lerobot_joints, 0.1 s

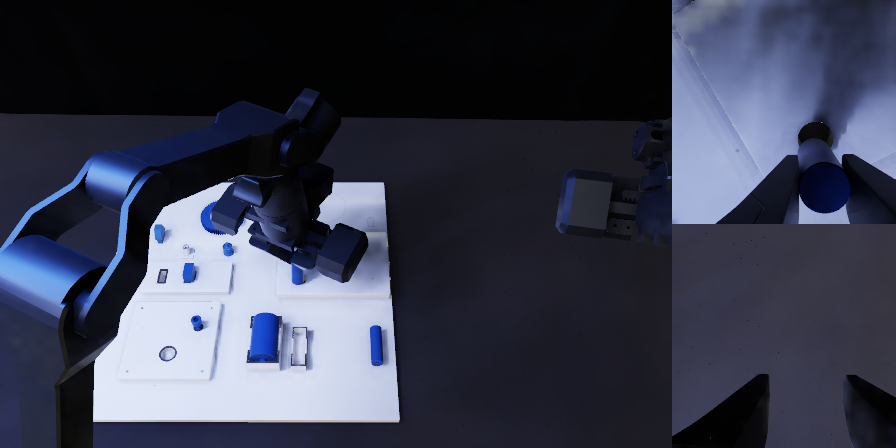R joints -8 67 57 -36 1 1, 332 -301 212, 69 -11 -71, -16 -99 0, 27. L joints -26 114 87 -52 0 1, 373 68 65, 16 -8 -98, -45 -89 0, 13. Camera -117 2 705, 65 2 -76, 2 -100 0
{"right_j1.pos": -8.4, "right_j2.pos": 66.7, "right_j3.pos": 57.2, "right_j4.pos": -35.9, "right_j5.pos": 0.7, "right_j6.pos": 0.5, "right_grip.pos": 32, "left_j1.pos": -26.1, "left_j2.pos": 114.4, "left_j3.pos": 87.0, "left_j4.pos": -52.5, "left_j5.pos": -0.1, "left_j6.pos": 0.5, "left_grip.pos": 15}

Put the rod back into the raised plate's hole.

{"right_j1.pos": -8.4, "right_j2.pos": 66.7, "right_j3.pos": 57.2, "right_j4.pos": -35.9, "right_j5.pos": 0.7, "right_j6.pos": 0.5, "right_grip.pos": 33, "left_j1.pos": -26.5, "left_j2.pos": 115.7, "left_j3.pos": 88.3, "left_j4.pos": -52.7, "left_j5.pos": -0.7, "left_j6.pos": 0.2, "left_grip.pos": 0}
